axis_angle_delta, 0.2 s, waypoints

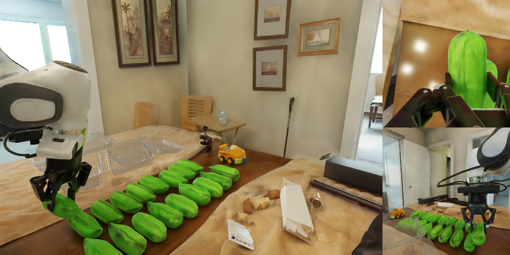R 306 174 98, -15 22 -96, 96 28 -8, 47. Camera 201 -448 435, 64 72 -27, 75 -66 -2

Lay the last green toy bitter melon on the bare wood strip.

position: -1.6 -3.8 -2.0; rotation: -0.46 0.06 -0.89 6.0; gripper: 0.8
